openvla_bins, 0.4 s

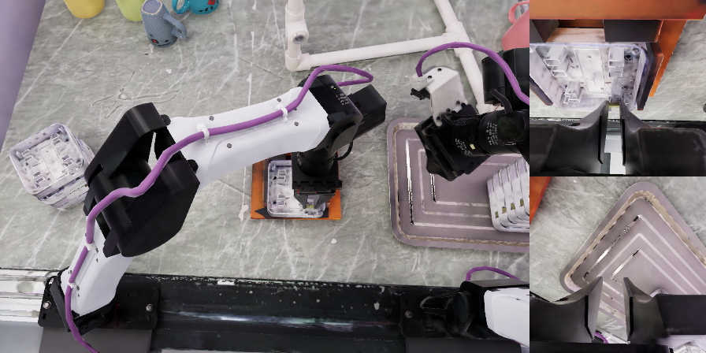R 292 -28 645, -21 0 98, 78 -60 17, 30. L 82 41 686, 2 38 93, 100 0 -2, 16. Camera 706, -2 -34 -94

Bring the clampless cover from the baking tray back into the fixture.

128 128 128 128 128 128 90 128 131 130 128 128 128 27
